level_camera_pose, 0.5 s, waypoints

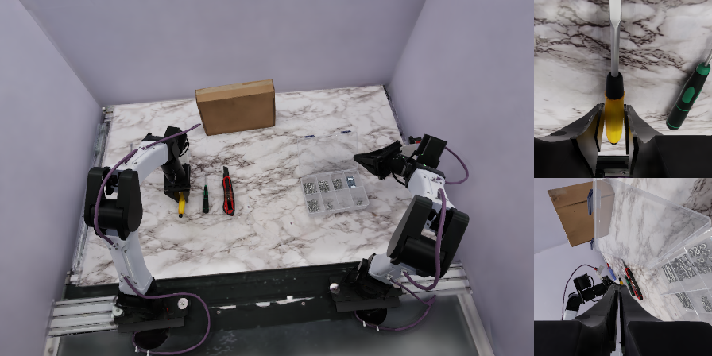R 270 790 502, -54 47 70, 26 88 -39, 0. L -296 923 437, 0 100 -1, 99 0 11, 19. Camera 949, -1 88 48, 100 2 0
R568697376446547570526588461000 L426731359500600499599500511019

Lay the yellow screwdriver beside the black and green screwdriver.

L425733359500600498599501511006
